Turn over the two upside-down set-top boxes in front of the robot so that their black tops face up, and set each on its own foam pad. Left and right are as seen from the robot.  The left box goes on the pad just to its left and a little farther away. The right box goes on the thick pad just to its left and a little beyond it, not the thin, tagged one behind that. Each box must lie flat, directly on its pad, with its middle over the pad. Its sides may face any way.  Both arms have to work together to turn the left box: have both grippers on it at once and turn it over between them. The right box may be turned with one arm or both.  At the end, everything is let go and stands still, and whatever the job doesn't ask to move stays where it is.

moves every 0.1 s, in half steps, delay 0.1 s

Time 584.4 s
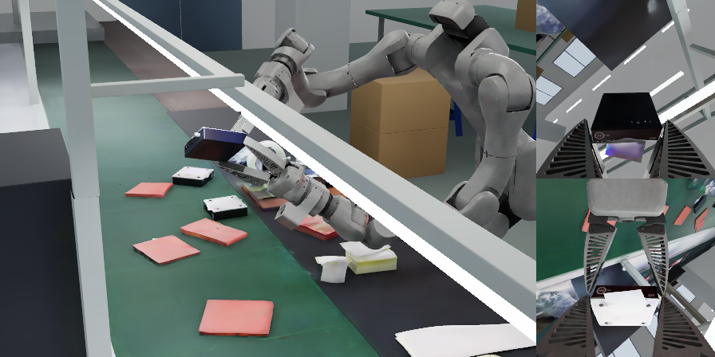C518 R480608653457548424547440436112e533614783 L479610650417446489548441435119e633656675

Re491488512 L501500498500500500460
L500498500500500500460
L500500500500500500460
R502502501497500497505 L501500498497500497490
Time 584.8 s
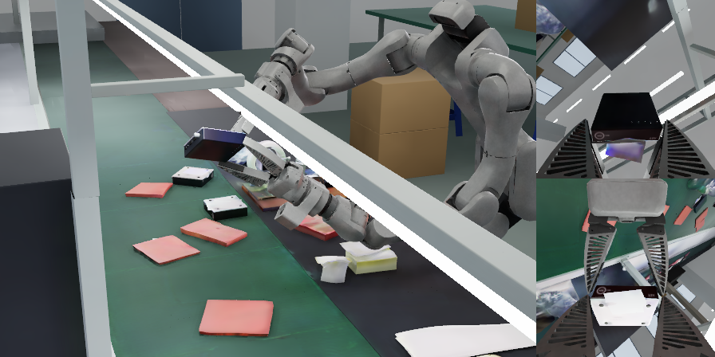C518 R480608653457548424547440436112e532613785 L479610650417446489547441435118e633656675

R502502501495500496500 L500500500493500495490
R503504503488502491500 L501500503486502491490
R502504505481504487500 L501498503479504488490
R502506507472506484500 L501498504470506483490
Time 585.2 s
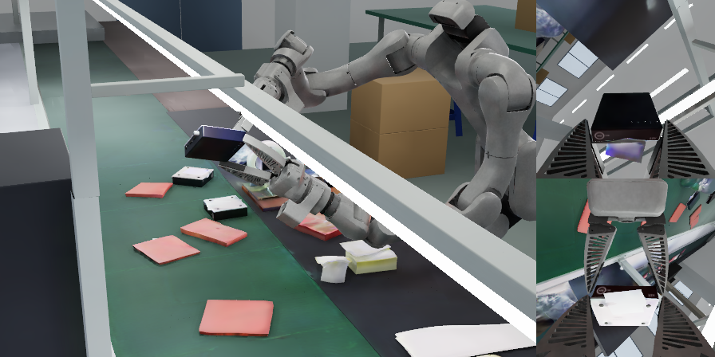C518 R480607653458545421545434439112e534616787 L479609650415448493545435439118e634656672

R502506507464506481500e537560545 L500498506464506481490
R503510510456508476500e554572549 L501498509455508477490
R502508513450508473500 L502496511449510475490
R503506514446508474500 L502494513446510474490
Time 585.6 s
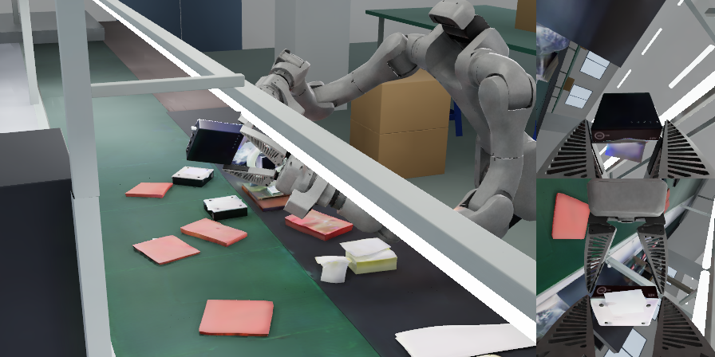C518 R480607654459528413532415458112e542628794 L480609651409461510532415457118e639653662

R503506516446510474500 L501494515443508475490
R503508516445508476500 L500494517440508476490
R502506513442508477500 L500492517440508476490
R502506513442508477500 L500494519440508478490
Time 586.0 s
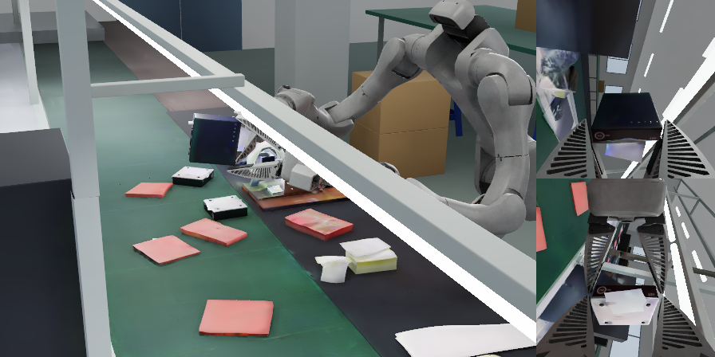C518 R481607657456499410515401494111e559643799 L480607653405484526515401492118e640645646

R502504513444506480500 L499492521439508480490
R502502513443506482504 L498492523438508482490
R502502513440504483500 L500494523438506484490
R502502511442504483500 L501496522438506484490
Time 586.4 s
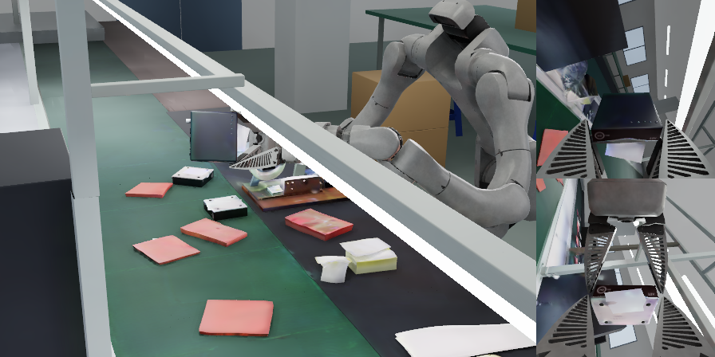C518 R480607659450470419502406534111e575652794 L479605656405509531502405532118e635633632

R502500511443504486500 L501494520439506487490
R503496510450502491500 L502494518446504489490
R502496505457502491500 L501494515452502491490
R501494503466502494500e510492442 L500496511462502495490e487432466
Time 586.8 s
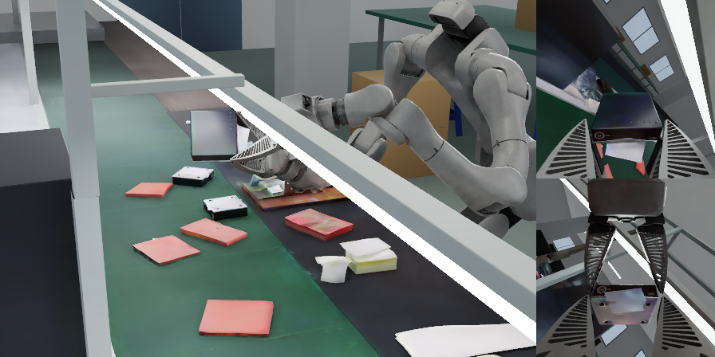C518 R480607662445446436496425566110e583654782 L479604659408528527495424565117e629620622

R502494501472500496500 L502496507470502495490e497432467
R503494499482500498500 L503498503478502496490
R503492497489500500500 L504498501486500497490
R503494499 L504502501492500499490
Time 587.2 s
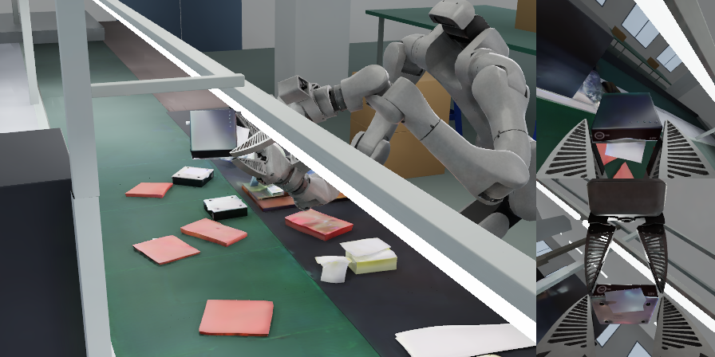C518 R480606663442438447494438578110e584653774 L479603661409535522495437577117e627609618

R503496499 L502506501e507484492
R501496498 L502506501e507484492
R501496498 L502506501
R503496499 L502506501
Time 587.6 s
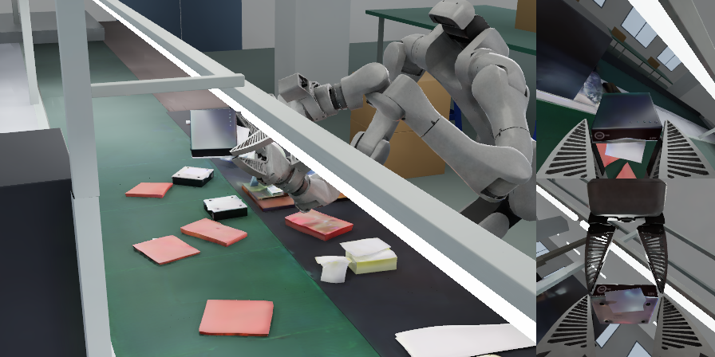C518 R480606663442437448494439579110e584652773 L479602661409535521495438579117e628607617

L504508501
L503508503
L501508503
R501500498500500500514 L502508501
R501500498500500500511 L502510501
R500500500500500500507 L502508501
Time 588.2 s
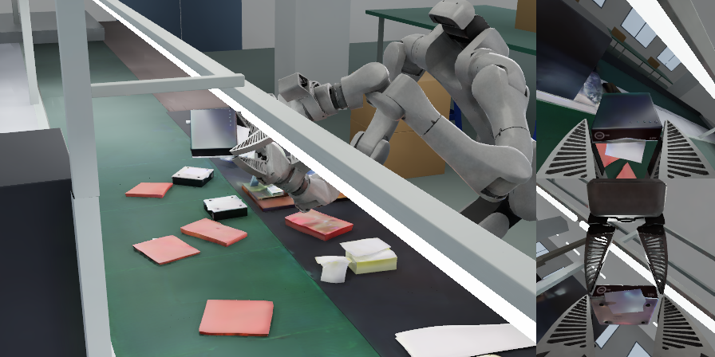C518 R481606663443437448495439579115e584652773 L479603661409535521495439579117e628607617

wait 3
R503506503 L499498497
R506508506 L495494496
R512516513 L490490488
R517524519504498499500 L486486484e500464487
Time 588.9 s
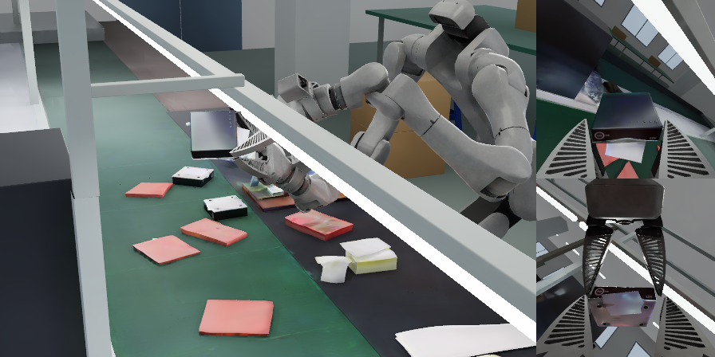C518 R481606664443437448495440579119e585653774 L478603660409536521494439579117e628606616

R511534529515496499500 L490500480497498501490e513466488
R499540538527496497500 L495508466492494504490
R481548559543496499500 L505538462488492504490
R475556570553496500500 L512560462484490503490
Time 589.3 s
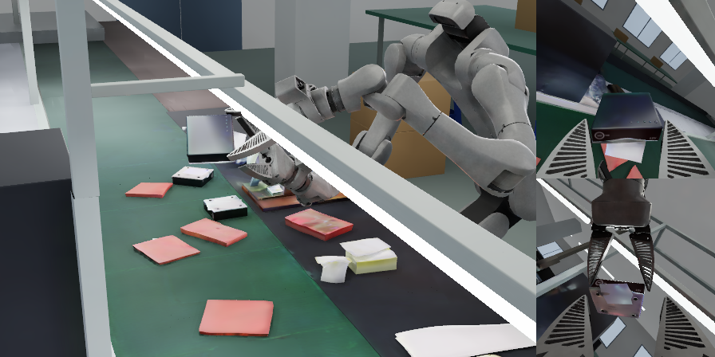C518 R483612669445445438492429570119e587655786 L477605656409536518493443582117e630603615

R472566590566494505500 L518586456481490500490
R473574599576490506500 L520592452479490499490
R476574608581488512500 L521598448478490496490
R482574608580486514500 L522598451476490496490
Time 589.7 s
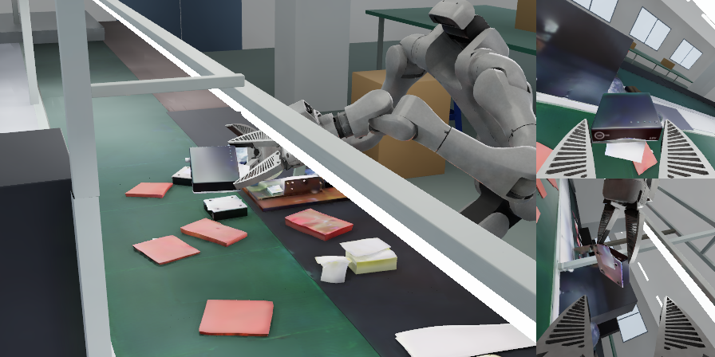C518 R477625686450479416492404529119e582650815 L480622645408538505487456589117e638606616

R483574611577484515500 L523596449476490496490
R483572613577484517500 L523598453478492496490
R481566617577484517500 L523598449476492496490
R480560620575484516500 L525602449477492494490
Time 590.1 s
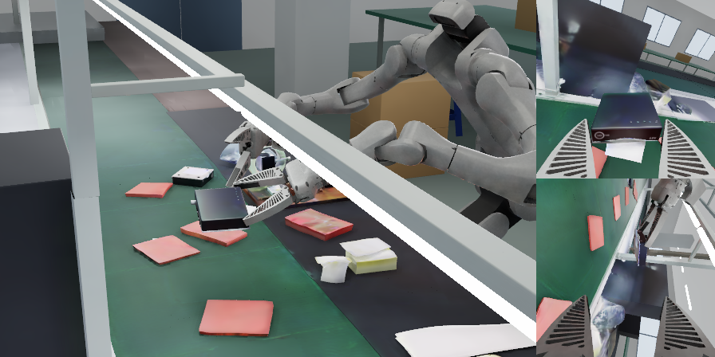C518 R474641708460523412502404474119e570631838 L485641634409540491479474594117e644608617

R481556625574482514500e444418520 L523600447479492494490
R481552625574480512500e438442495 L524602445479492494490
R482544621574478507500 L522600451482494496490
R482538621575476504500 L520596456486494497490e510542519
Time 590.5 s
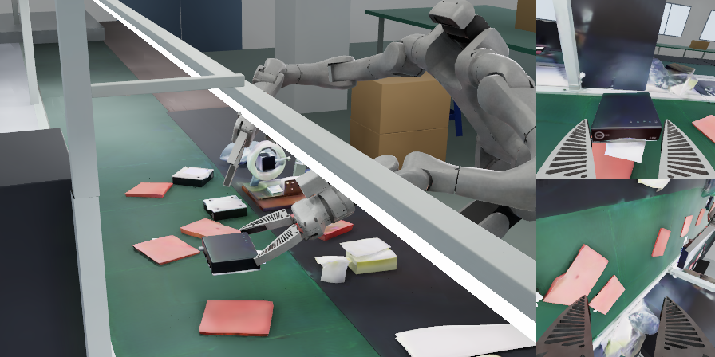C518 R473658734469566431515432428119e559615842 L490662623411541479473491596117e647611619

R476518613570476500500 L515586465490494498490e507546522
R477512600567476497500 L512584479494496500490
R478516579556478492500 L505556487
R478520562546480489500 L503534492
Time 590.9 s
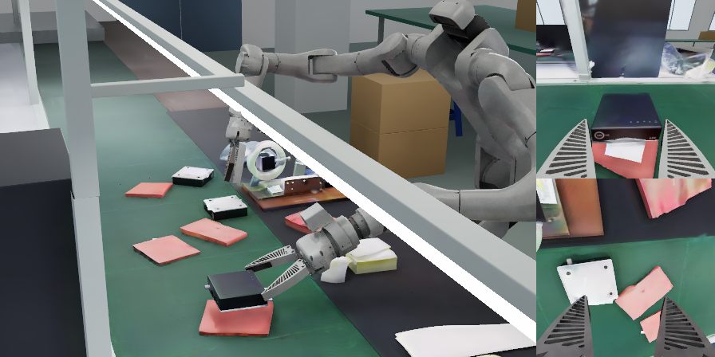C518 R473671760483594471527476407119e542608830 L493679616413541473470500596117e648618622

R479526548536486489500 L499516497
R471520539530490494500e456454444 L498510499
R479520518516494497500
R484514503506496500500 L497496501
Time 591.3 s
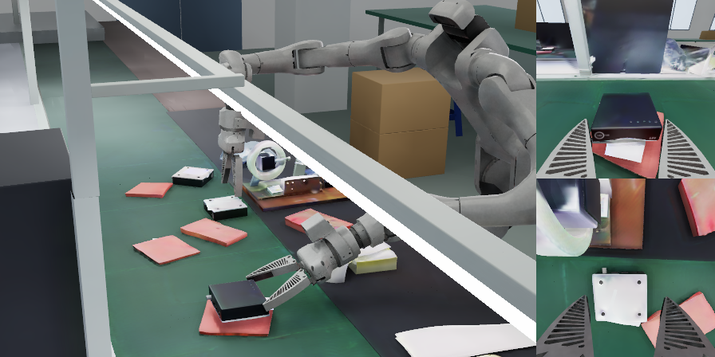C518 R472680771494600495535498406119e533600819 L493683615413541473470500595117e648620623

R496516501 L497496501
R499512497e496486501 L496496501
R501506498e498482506 L497496501
R490488498
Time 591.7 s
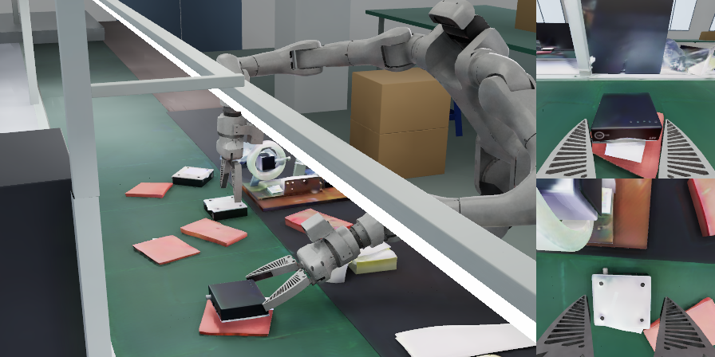C518 R472684771495600498537500407119e531599817 L493683615413540473470499595117e648620623

R494492498
hold
hold
R496500501 L498504499
R491502501 L498508499
